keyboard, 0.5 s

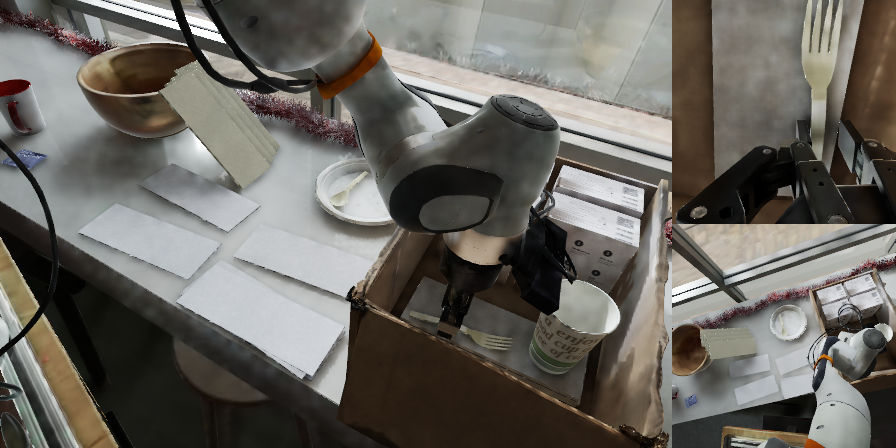R 178 549 391, -2 100 0, -41 -1 -91, 28. Camera 603, 2 68 74, 100 -2 0

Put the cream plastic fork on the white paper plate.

> a1
